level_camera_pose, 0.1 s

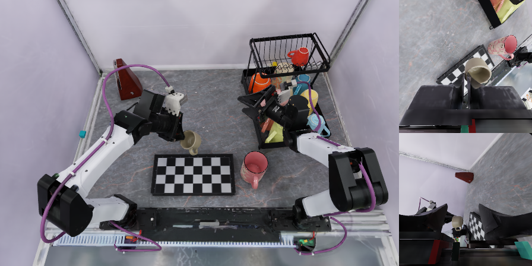R 141 723 537, -68 13 73, 29 95 10, 86. L -86 744 422, 57 73 38, 76 -30 -57, 7. Camera 942, -3 87 50, 100 3 0
R535681384432513573529595510086 L479686356557573538576470443007

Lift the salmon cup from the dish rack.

R543684387442527577554583511083 L469692348535590527583484446000
